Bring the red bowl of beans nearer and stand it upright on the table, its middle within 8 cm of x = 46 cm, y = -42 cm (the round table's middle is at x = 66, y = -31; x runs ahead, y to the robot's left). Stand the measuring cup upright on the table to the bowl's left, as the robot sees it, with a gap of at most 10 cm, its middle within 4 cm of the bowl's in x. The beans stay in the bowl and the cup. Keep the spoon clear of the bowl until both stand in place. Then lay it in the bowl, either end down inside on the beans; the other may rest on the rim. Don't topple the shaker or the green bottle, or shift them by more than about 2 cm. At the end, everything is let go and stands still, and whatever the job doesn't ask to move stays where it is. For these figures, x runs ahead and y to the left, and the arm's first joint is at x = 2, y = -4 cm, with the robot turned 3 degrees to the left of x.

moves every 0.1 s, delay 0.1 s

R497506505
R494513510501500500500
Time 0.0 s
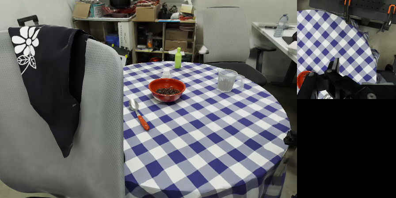C532 R559495339525597506475512404087e652409290

R489524519503499501495
R485533527504499502495
R486534529504499501500
R485537532504499501500
R484537533505499501500
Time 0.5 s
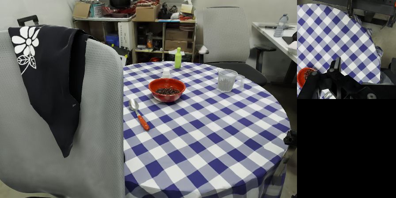C532 R554504345523597509476514404082e645407293

R483538535505499501500
R488530528504500501500
R487530528504500501493
R486531529505500502493
R484534532506500502494
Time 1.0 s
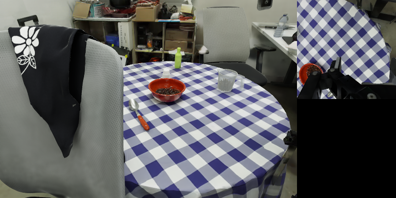C532 R549515353522597512478518404078e636405298

R487528527505500501500
R487531527505500501500
R485532529505500502500
R482534533505500502500
R486527528504500501500
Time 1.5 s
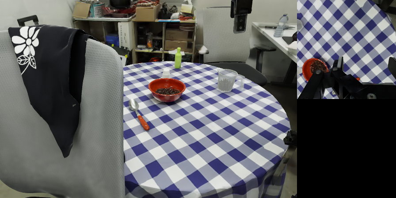C532 R545526361520596518478522405075e626405303

R484529530504500501492
R481530532505500502492
R479533535506500502494
R483528529504500501500
R483530530504500501500
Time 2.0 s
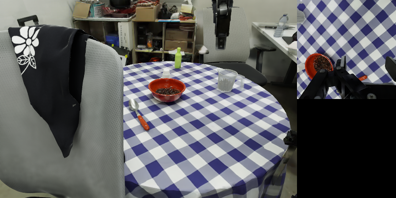C532 R539538371519596522479526406067e614408311

R481531532505500502500
R479534535506500502500
R483529529504500502500
R482531529504500501492
R481532531504499502492
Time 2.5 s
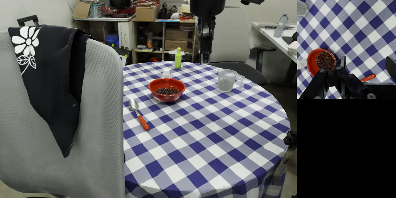C532 R535548378517595526480529407067e604411318

R479535535505499502494
R483529530504500502500
R482531531505500502500
R481532532505500502500
R479535534506499502500
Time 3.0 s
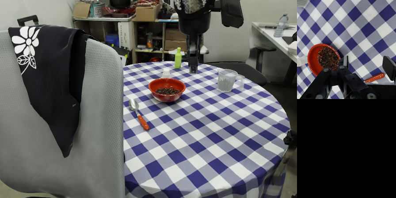C532 R530559387516594530480533408059e595418325

R482529528505499502500
R481532529505499502492
R480533530505499502492
R478535533505499502494
R481529527505499502500
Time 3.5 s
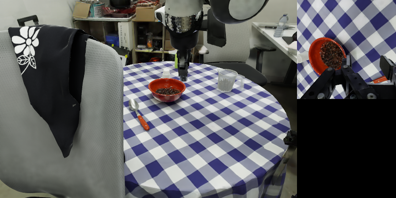C532 R525571397514593534481537409051e585427332

R480531528505499502500
R479533530506499502500
R478535532506499502500
R481530528505499502500
R482529526505499502493
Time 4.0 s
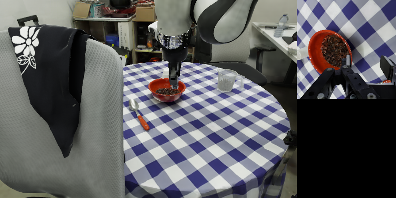C532 R520581404513592538481540410052e577436337

R483525525505498502493
R484522523505498502494
R485519521504499502500
R487516518504499501500
R489512515503499501500
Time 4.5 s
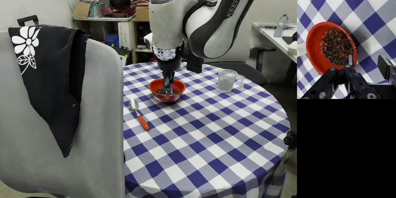C532 R516589411511591541481542411045e572445340

R491510513503499501500
R492509512503499501500
R493508511503499502500
R493508511503499502500
R493509511503499501500
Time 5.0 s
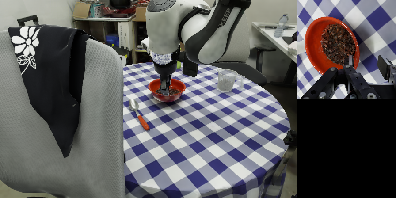C532 R514593414511590542481543412045e570450341

R494507509503499501500
R495504507
R496502506
R497501505
R497500505
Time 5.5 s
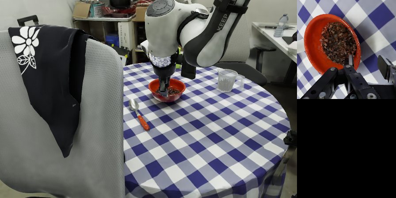C532 R513595415510590543482544412045e569452342

R497500505
R498501504
R499501502
hold
hold
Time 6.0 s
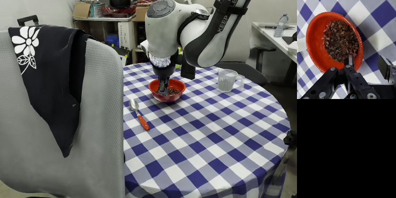C532 R512595416509589544482545413045e568453342

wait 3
R500505503
R499511506
R500520511
R500526513
R500523512
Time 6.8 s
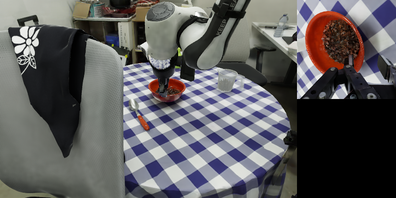C532 R512597418510589545482546413045e568455342

R500522512
R499519511
R499516510
R499515509
R500512507
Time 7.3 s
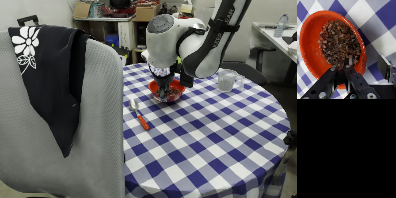C532 R513605421510589545482546413045e566462345

R500511506
R500510506
R500510506
R500510506
R500508505
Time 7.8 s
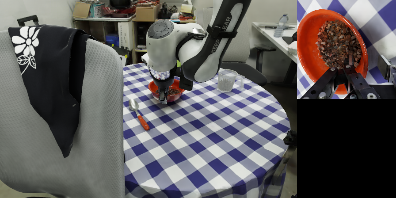C532 R513607423510588546482547413045e566465346

R500506504
R500504503
R500502502
R500501501498501501460
R500501499498501500460
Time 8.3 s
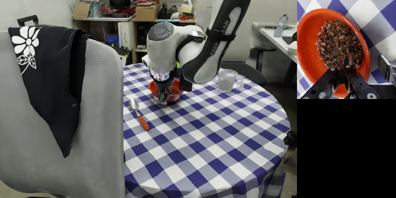C532 R513609424510588546482547413044e566467346

R500501498498500500460
R499501497499500500468
R500501497499500500477
R500500498499500500487
R501500499500500499493
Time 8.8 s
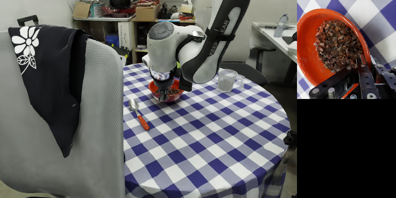C532 R513609424509589545481546413007e566467347

R501500499500500500493
R501500499500500500493
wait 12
R501493499
R502486499
R507475498
R512463497
R515460497
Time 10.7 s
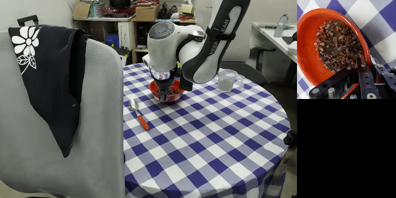C532 R514608423509589544481545413007e567465347

R517460498
R515468500
R511477501
R507483502
R504486504
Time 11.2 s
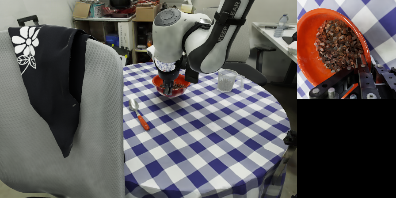C532 R517601422509590543480544412007e569458346

R503487505
R502487506
R501487505
R501490504
R501494501
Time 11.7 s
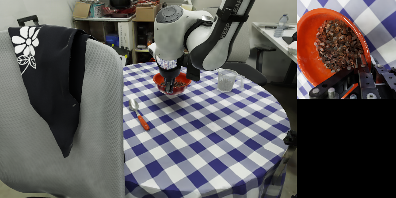C532 R518598423509589544481545413007e569456345

hold
R500502499
R499503499
R499502500
R499502501
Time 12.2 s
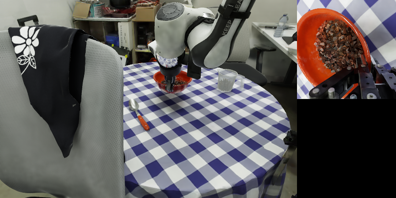C532 R518597422509589544482545413007e570455345

R499502502
R499502502
R499502501
R499502501
R499502501
R499502501
R499502501
R499502501
R499502501
R498501501
R498501502
R498500502
R498500501
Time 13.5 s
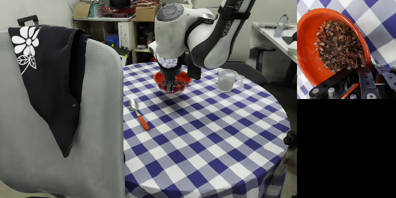C532 R518598423509589544482545413007e569455345

hold
hold
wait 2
R509501498500505500493
R517501497500509500493
R532501494500515499493
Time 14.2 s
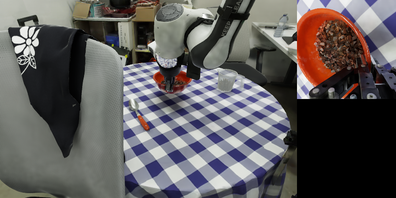C532 R518598423509589544480545413007e569455345

R544501489499520499493
R540499488499517498493
R545496485499518498493
R548493484500520497493
R543490484500517497493
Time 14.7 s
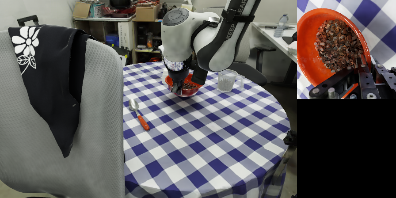C532 R529601423517589542462545419007e569455345

R546490482499517497493
R549491481499518498493
R550491481499518498493
R551494481499520497493
R547496481499521498493
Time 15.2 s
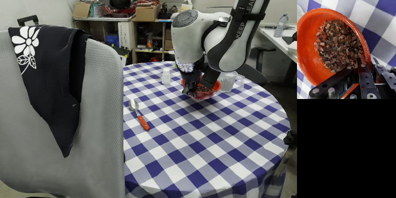C532 R545603420526589537445545430007e570453344

R539497482499518498493
R533500483499516498493
R528501485499513498493
R524503487498511498493
R521503489498510498493
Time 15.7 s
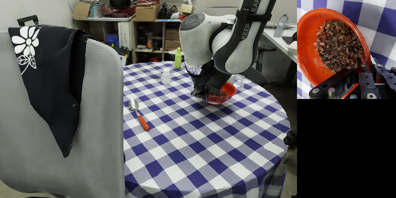C532 R554605417532589532433545441007e571452344

R518502491498507497493
R514504492498505497493
R511506491498503498493
R509507492499502498493
R508509492
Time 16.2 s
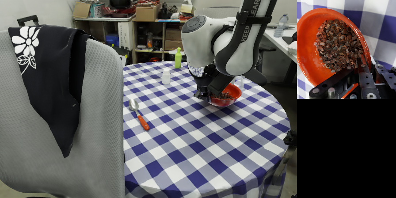C532 R558607416534589529430545445007e571453345

R506509494
R504507495
R502504496
R501502497
R500501497
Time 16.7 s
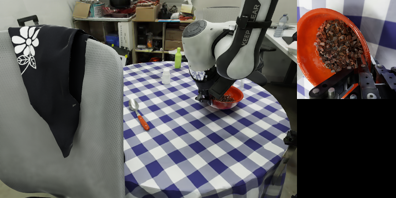C532 R559609415536589529430546445007e570454345

R500500497
R501500496
R501500496499500500530
R501500496499500500530
R501500496499500500529
R501500496499500500520
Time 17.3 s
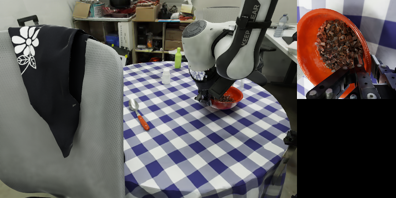C532 R559609415536589529430546445021e570455345

R501500497499500500510
R502500497
R502500498
R503500498
R502499499
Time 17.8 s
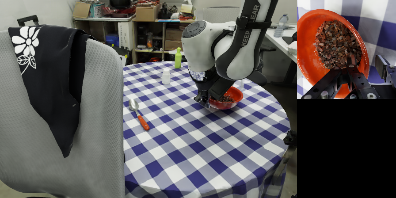C532 R559609414535589528430545445036e570455345

R502499500
hold
hold
R500498500
R499498500
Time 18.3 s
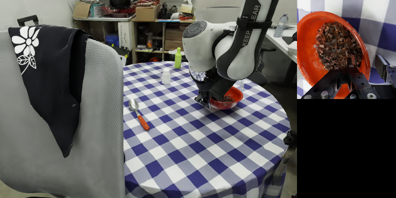C532 R560610414536589528430545445036e570454346

R499498500
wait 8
R498493498
R495486496
R491472492
R487460489499501500500
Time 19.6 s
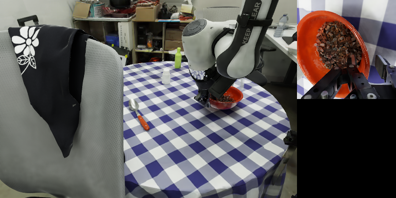C532 R559608414535589528430545445036e571452345

R494456495497503504500
R502456501494505509500
R516466513493506510500
R528475523493506511500
R530483528494505510500
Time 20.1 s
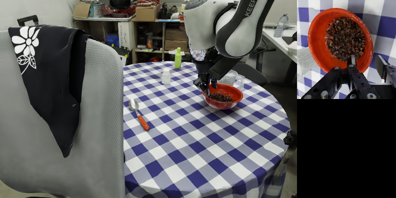C532 R558594416531592524425539446036e579442346

R528490529494505510500
R524493530495504510500
R521495531495504510500
R520495534495504511500
R519495537496504512500
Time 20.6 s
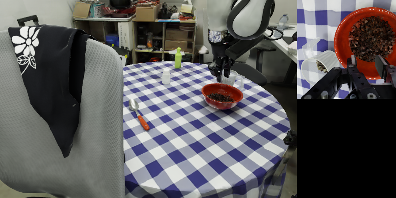C532 R572588427524596515419529448036e594437354

R520496540496505512500
R521496541496505512500
R521497542496505511500
R521497541495505511500
R522499540495505509500
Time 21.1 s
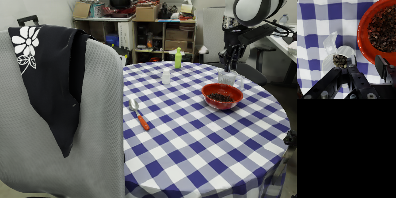C532 R584583441511599508414514451036e609437361

R522502541495505509500
R520506540495505508500
R511510531496504507500
R507516528496504507500
R504520524495504508500
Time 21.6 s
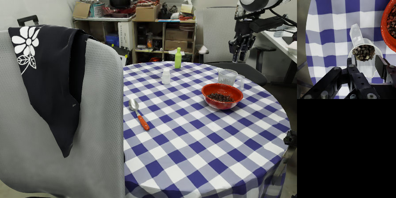C532 R594579452505600504411506455036e619438365

R503521522495504508500
R503521522496504508500
R503520520496504507500
R500519517497503506500
R496520513497503505500
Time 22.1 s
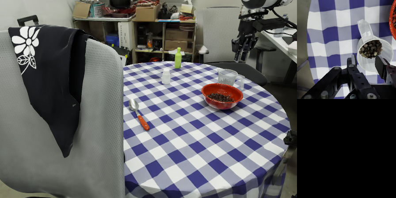C532 R598581457498600500410498457036e624443369

R494521510497503505500
R493523508497504505500
R494524507497504505500
R495523507497503505500
R495520507498503504500
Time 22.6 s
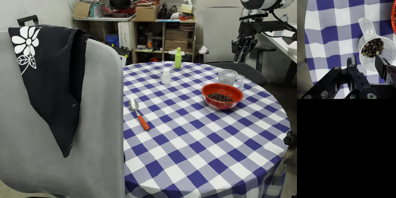C532 R599584459494600497409494459036e626446371

R495517507498502504500
R494515506499502503500
R494514505499502503500
R494514505499502502500
R495513504
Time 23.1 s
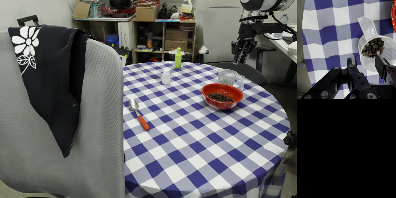C532 R598586460492600496409491460036e626448372

R497510504
R498506503
R499501502
hold
R501497499
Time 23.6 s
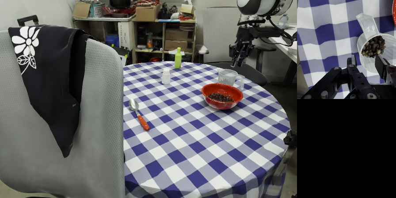C532 R597589461490599496409489461036e626451374

R503497498
R504498498
R504498498
R503498497
R501497497
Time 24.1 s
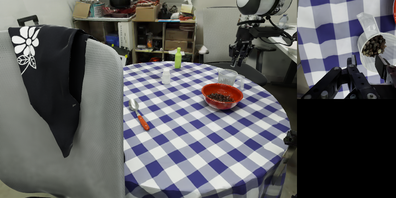C532 R597589461491600496409490461036e626451374

R500497497
R500497497
R500498497
R501499497
R501500497
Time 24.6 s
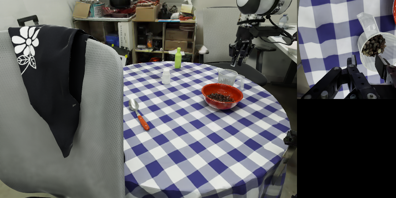C532 R597589461491600496409490461036e626451374

R501500498
hold
hold
hold
hold
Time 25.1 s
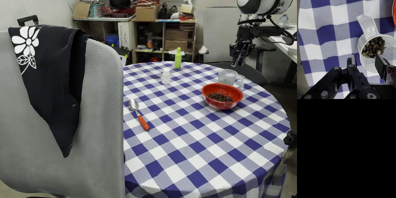C532 R597589460491600496409490461036e626451373

R500508501
R500516501
R499523501
R498527503
R496528505
R496527508
R496522511
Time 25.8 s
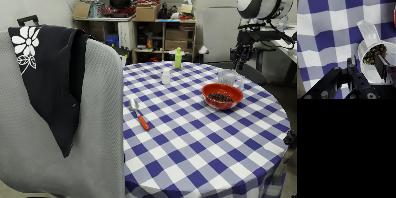C532 R598594457492599493408490461036e625453374

R496519512503500501500
R495518514503500501500
R495518514503500501500
R495519513
R495519513
